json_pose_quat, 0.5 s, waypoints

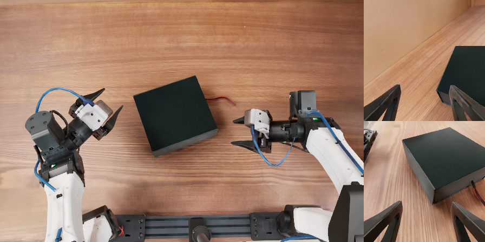R 245 -107 118, 13 87 -48, 99 -15 -2, 59. L 313 226 196, 78 -59 -23, -63 -70 -34, 60. Camera 30 57 935, 29 -2 -96, -2 -100 1
{"right": {"position": [0.245, -0.107, 0.118], "rotation": [0.338, -0.657, -0.556, -0.381], "gripper": 0.059}, "left": {"position": [0.313, 0.226, 0.196], "rotation": [0.090, 0.688, -0.378, 0.613], "gripper": 0.060}}

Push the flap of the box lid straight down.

{"right": {"position": [0.244, -0.107, 0.122], "rotation": [0.336, -0.655, -0.555, -0.388], "gripper": 0.060}, "left": {"rotation": [0.091, 0.687, -0.378, 0.613]}}
